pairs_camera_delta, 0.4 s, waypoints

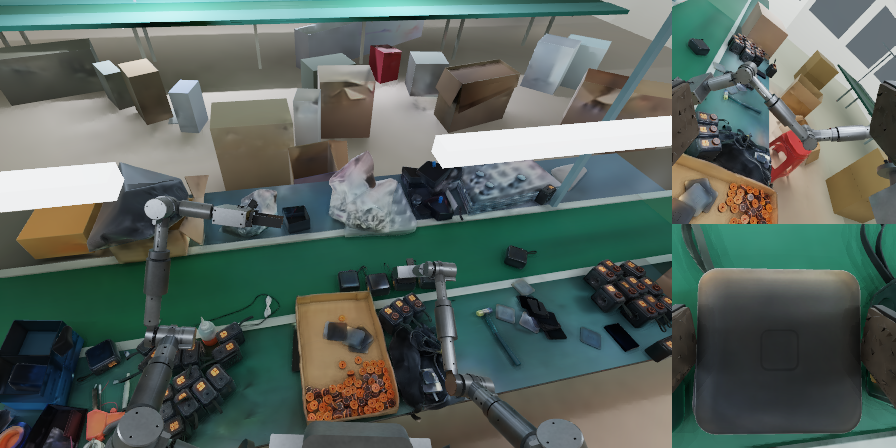R 297 209 1461, -6 19 98, 100 -4 7, 73. L -164 -7 971, 98 14 12, 10 11 -99, 78. Camera 1252, 3 -70 -71

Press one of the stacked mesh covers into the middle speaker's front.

R: position x=+2 y=+4 z=+6 rotation rx=+0.1 ry=+0.1 rz=-0.1 grip=-4 | L: position x=+0 y=+0 z=+0 grip=-1
